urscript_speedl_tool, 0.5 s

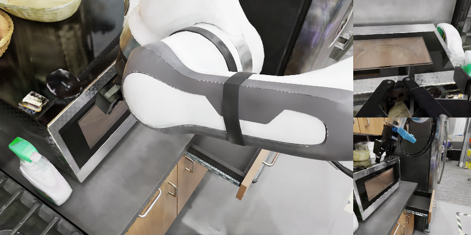R -110 544 379, -40 91 9, -56 -16 -81, 60. Camera 904, 0 85 53, 100 0 0

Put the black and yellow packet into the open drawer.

speedl(in_tool([-0.172, 0.122, 0.038, 0.11, 0.15, -0.28]), a=5)
rq_move(82)
